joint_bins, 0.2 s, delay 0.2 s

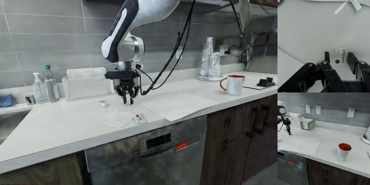R joints 33 39 -18 -87 12 125 54, 674 213 21, -1 -2 -100, 69 73 -2, 37. Camera 9 390 270, 90 -32 -28, -35 -94 -4

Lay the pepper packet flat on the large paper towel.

128 128 128 128 128 128 128 109
